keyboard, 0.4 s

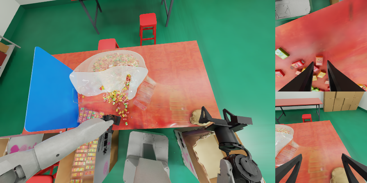R 326 454 42, 13 40 91, 99 0 -14, 89. L -246 812 1, 1 100 4, -97 0 26, 29. Base. Head 15 60. Camera 840, -8 95 30, 100 8 0

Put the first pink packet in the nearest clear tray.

L> d1 f11 w5 e3
